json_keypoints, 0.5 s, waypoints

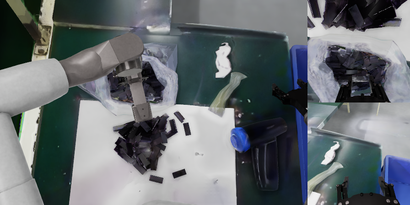R 466 -341 107, 78 21 -59, 25 -97 -2, 70. L 471 116 71, 12 4 -99, -30 95 1, 39. Camera 104 36 1051, 30 1 -96, 4 -100 0
{"right": {"points": [372.1, -367.2, 177.9, 454.3, -297.8, 108.1, 477.0, -385.1, 106.3]}, "left": {"points": [456.8, 110.9, 190.0, 462.0, 144.1, 71.1, 479.6, 87.7, 70.8]}}

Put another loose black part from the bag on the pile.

{"left": {"points": [349.0, 96.8, 189.4, 363.6, 123.8, 70.5, 363.9, 71.7, 70.1]}}
